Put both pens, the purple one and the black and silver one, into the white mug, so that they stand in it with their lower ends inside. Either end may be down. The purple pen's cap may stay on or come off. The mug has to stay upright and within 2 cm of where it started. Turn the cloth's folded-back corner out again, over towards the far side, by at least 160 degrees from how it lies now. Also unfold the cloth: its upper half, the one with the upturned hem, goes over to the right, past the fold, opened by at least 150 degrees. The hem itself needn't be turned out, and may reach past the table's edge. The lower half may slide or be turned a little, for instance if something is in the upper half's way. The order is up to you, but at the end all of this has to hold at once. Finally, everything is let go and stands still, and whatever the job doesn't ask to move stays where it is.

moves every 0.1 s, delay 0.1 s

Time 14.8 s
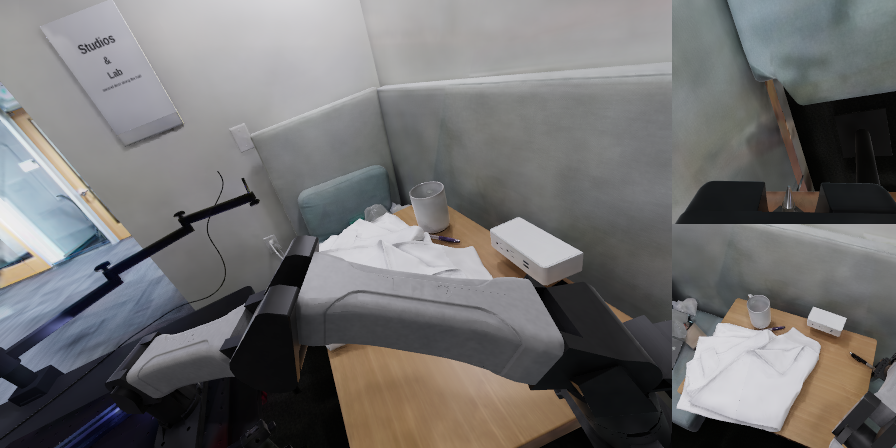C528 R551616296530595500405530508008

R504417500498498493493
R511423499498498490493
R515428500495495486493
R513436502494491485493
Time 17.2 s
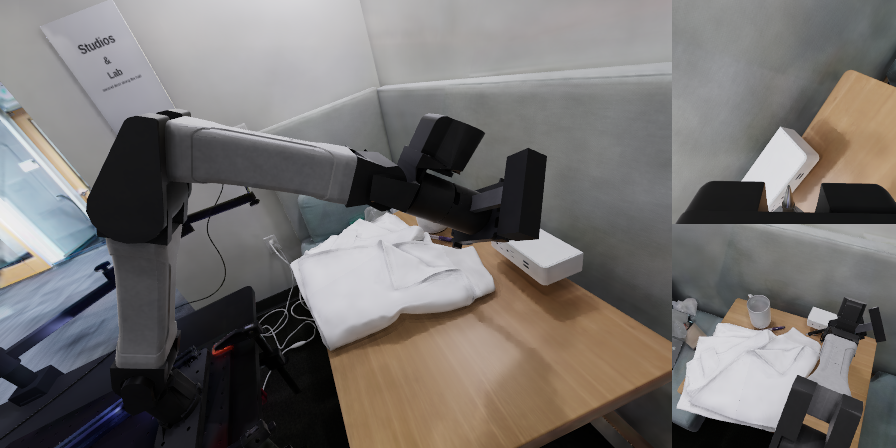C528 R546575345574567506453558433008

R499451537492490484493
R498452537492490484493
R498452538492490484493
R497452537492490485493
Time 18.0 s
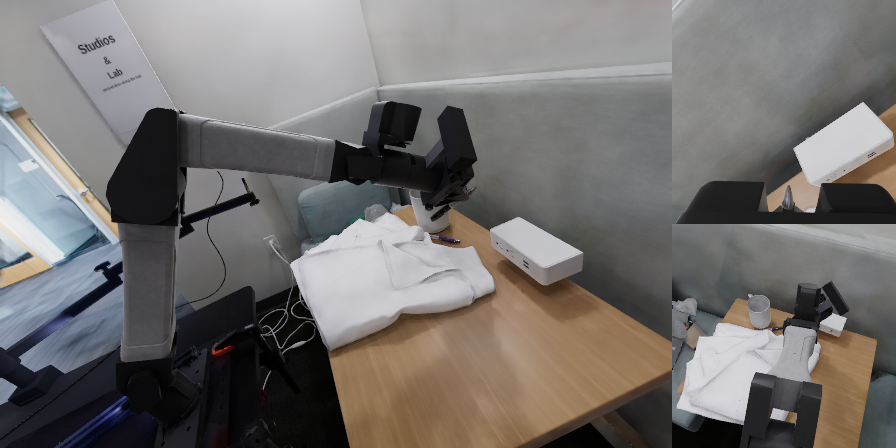C528 R542568372582555517482552416008

R505443542494489481493
R505447539494489482493
R504452541494489482493
R502460542493488483493
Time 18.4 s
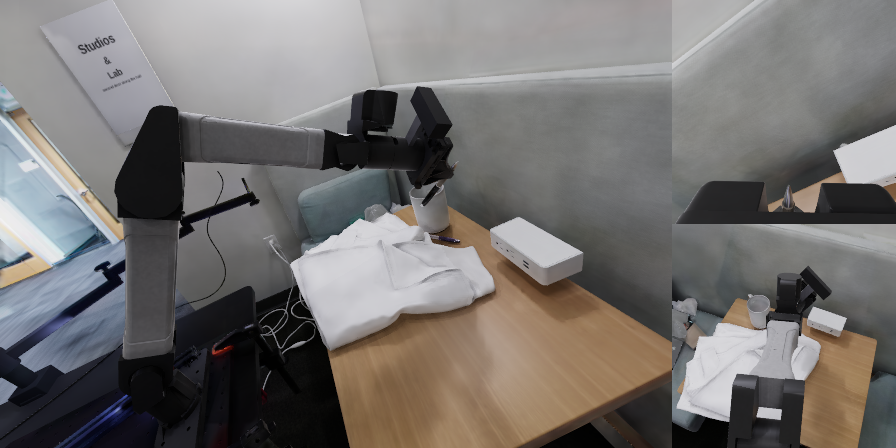C528 R541560385586545525500548412008

R502469535493490486493
R501475536492489486493
R502475539491488485493
R503476530493490487493
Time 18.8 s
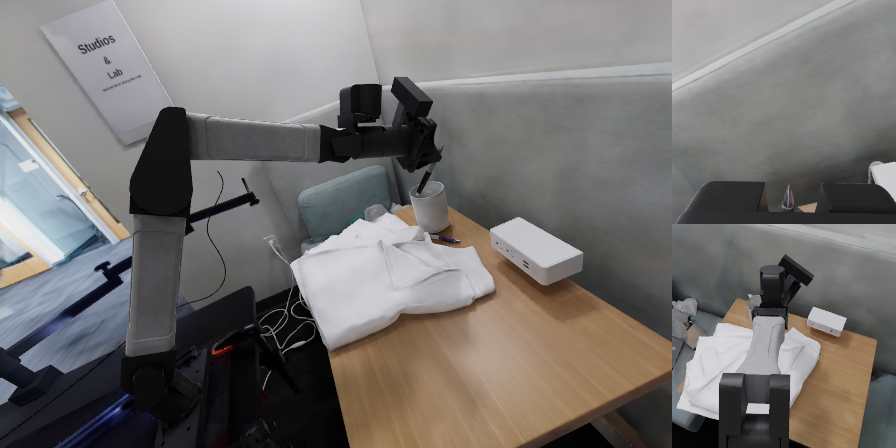C528 R540555395587538532515542410008

R501474533493488486493
R501473533493487485493
R502474528495489487493
R499477529494487487493
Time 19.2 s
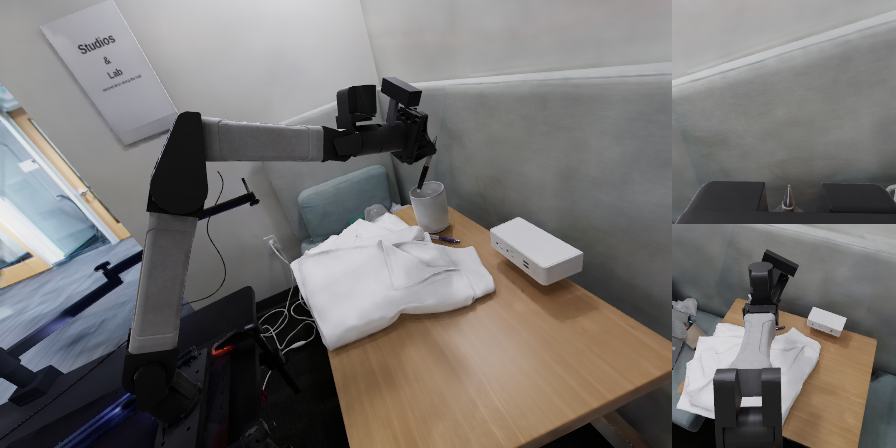C528 R540554405586532539529530409008

R499478528494487487493
R499478527494487487493
R499479525494486487493
R499480523495487487493
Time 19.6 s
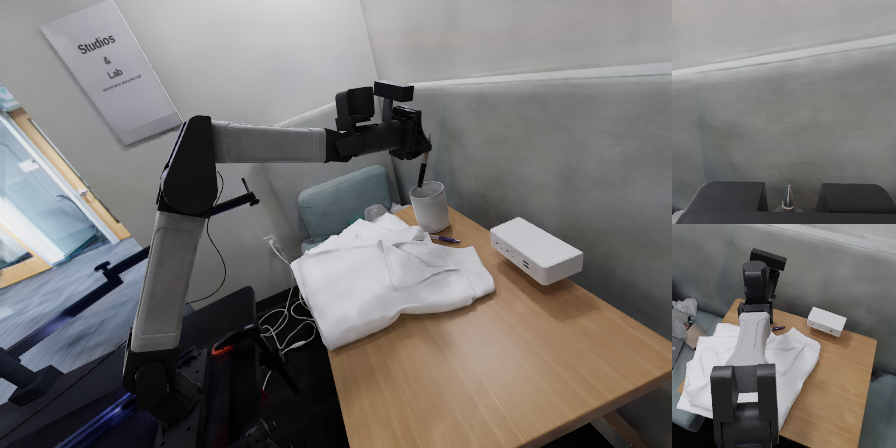C528 R539554412584529546541521411008

R499480520496487487493
R499480518497489489493
R498482517496488489493
R499484517495487487493
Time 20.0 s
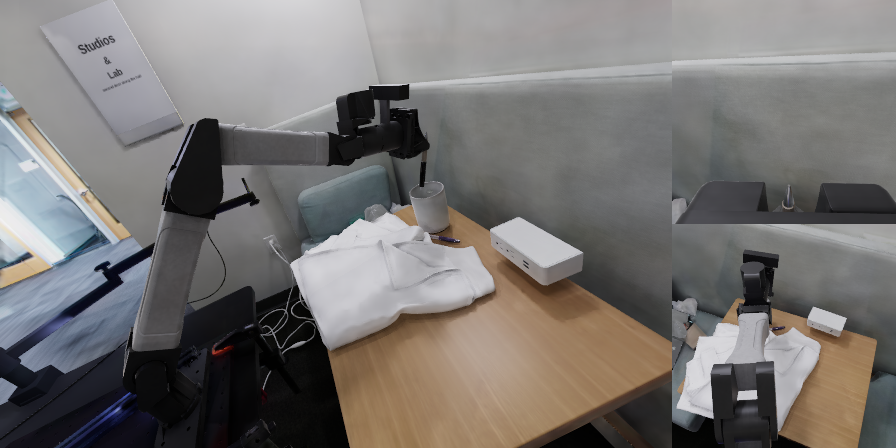C528 R539554415581526553552512415008

R499485517495486486493
R498485514496489489493
R498486511498493493493
R499484508500495495493
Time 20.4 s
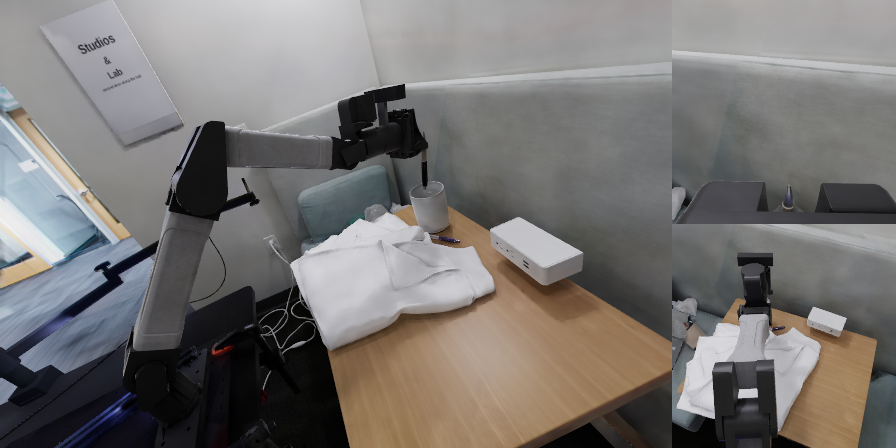C528 R539555418577522559560503420008

R500483507501497495493
R500483507502497495493
R500484506502498496493
R500485506502498496493
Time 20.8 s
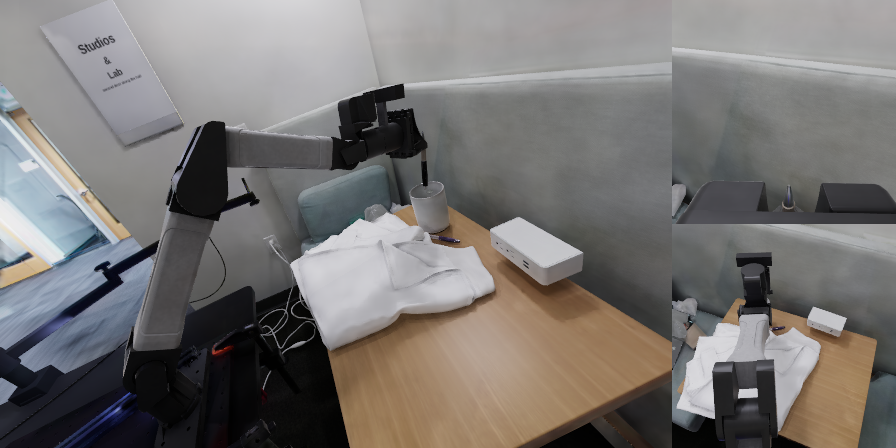C528 R539554418576522561562502422008

R500487505501499497493
R500489504
R500493502
R500497500
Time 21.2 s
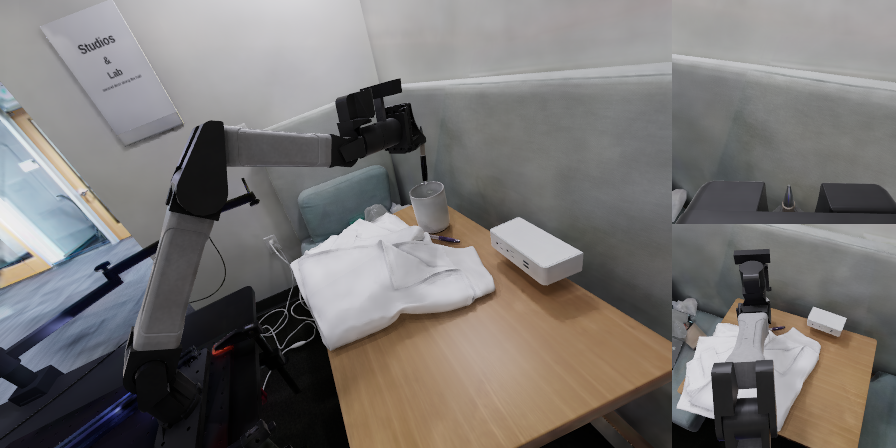C528 R539551420576519562563501422008

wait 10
R500506499
R499513499
R499528498
R497547497
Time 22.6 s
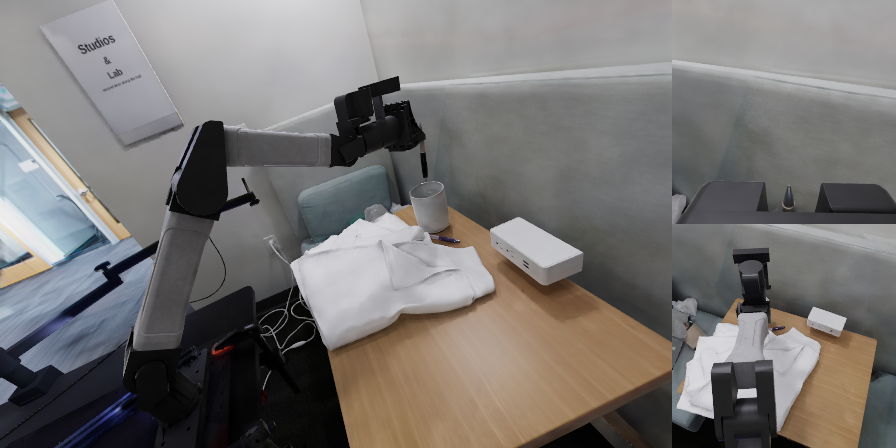C528 R539549421577515563563501423008

R496567496497500505493
R495579496495500507493
R495570495495500507493
R495561495495500506493
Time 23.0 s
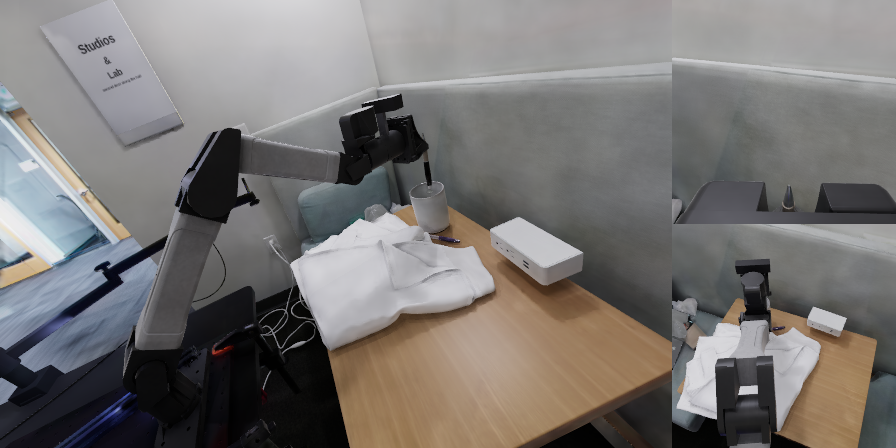C528 R539559421577513563563501423008

R496549496497500504493
R496544496497500504493
R495542495497500505493
R494543495496500505493
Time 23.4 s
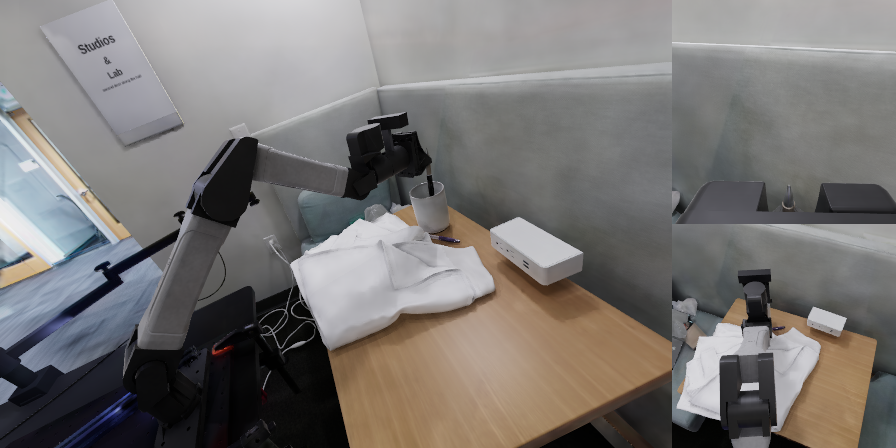C528 R540567421577513563563501423008

R494542495497500505493
R494541495497500505493
R494541495496500505493
R494537494496500505493
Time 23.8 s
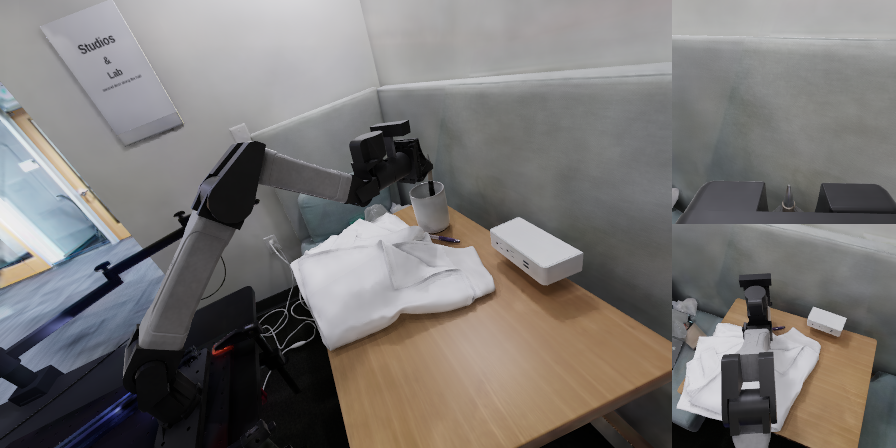C528 R540571421577513563563501423008

R494536495497500505493
R494535495497500504493
R494537495497500504493
R494537494497500505493
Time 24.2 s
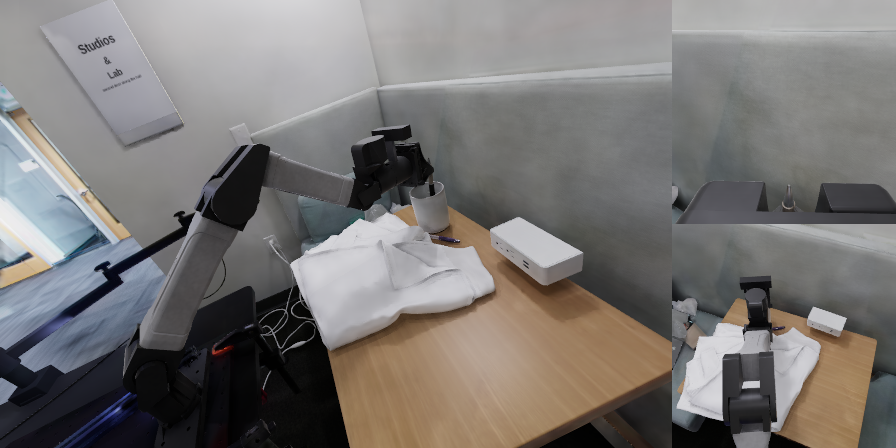C528 R540573421577513563563501423008

R493535494496500505493
R493531494497500505493
R494528494497500505493
R494528494497500504493
